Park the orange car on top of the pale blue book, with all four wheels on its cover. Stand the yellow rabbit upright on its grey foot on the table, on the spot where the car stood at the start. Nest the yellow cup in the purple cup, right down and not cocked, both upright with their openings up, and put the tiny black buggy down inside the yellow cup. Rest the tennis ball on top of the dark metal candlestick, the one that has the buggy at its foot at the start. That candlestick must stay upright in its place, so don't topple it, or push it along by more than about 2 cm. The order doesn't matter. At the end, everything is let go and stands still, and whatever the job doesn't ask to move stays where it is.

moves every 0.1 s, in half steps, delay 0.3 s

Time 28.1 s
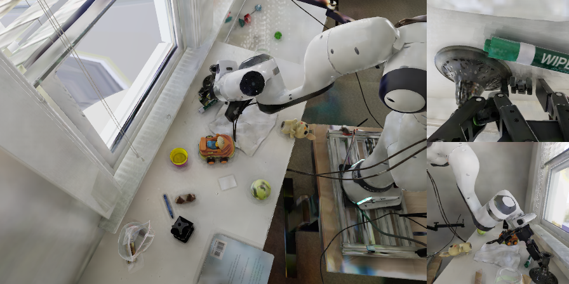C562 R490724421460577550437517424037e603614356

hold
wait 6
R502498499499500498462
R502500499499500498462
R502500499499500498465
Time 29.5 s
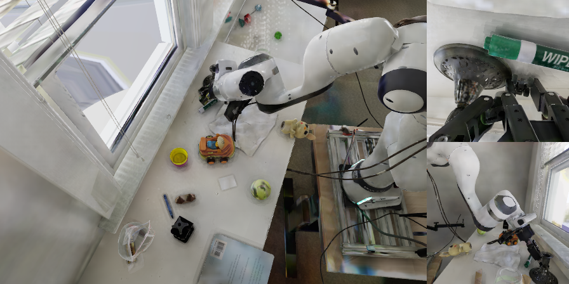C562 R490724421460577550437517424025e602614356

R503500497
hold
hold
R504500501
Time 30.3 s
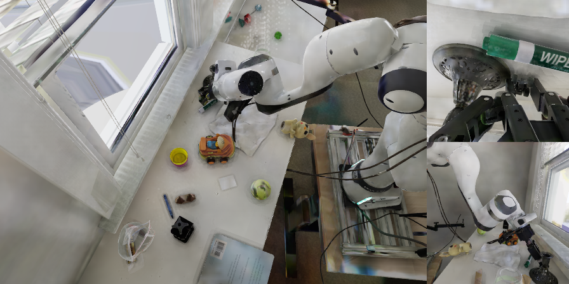C562 R490724421461577550437517424024e602614356

hold
R512482487
R521466475
R529440456
R532420440497500499490
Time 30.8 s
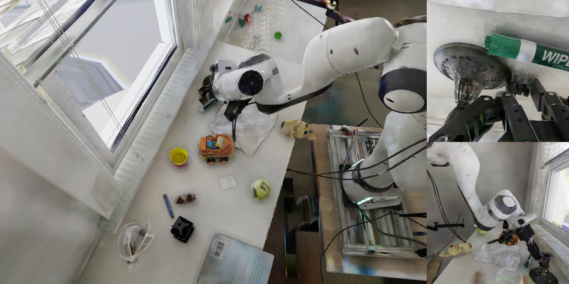C562 R490724421461577550437517424024e603613356

R525402404493494492490
R516394373486490486490
R488420343477482472490
R465448326470474464490
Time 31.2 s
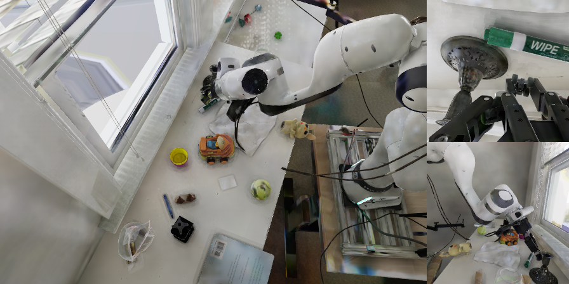C562 R492716416461578550437517424024e610610354

R440478322466470457490
R418494330463468456490
R400502340465468455490
R385508346465468455490
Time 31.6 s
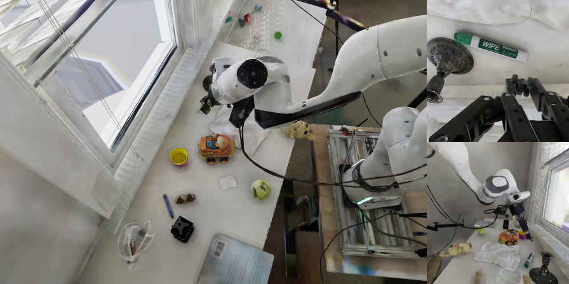C562 R492704388471590533449515415024e618607348

R382514366471472460490
R384518384475476465490
R400518421482484474490
R415518452489492481490
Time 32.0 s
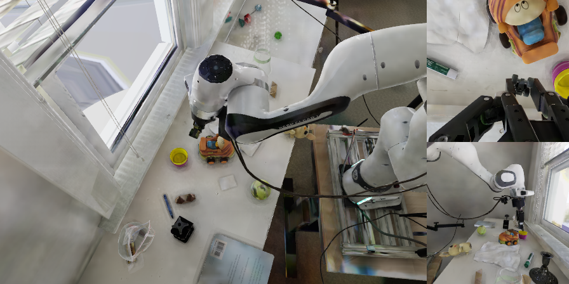C562 R484702361490599509467506406024e608610345

R434516483497498491490
R448512504
R460510512
R467510514
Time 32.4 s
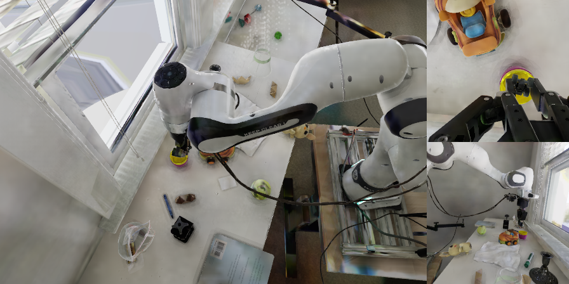C562 R476703348502600499477500403024e595617344

R471510515503506501490
R472512516503506501490
R476512515503506501490
R481510513502506499490
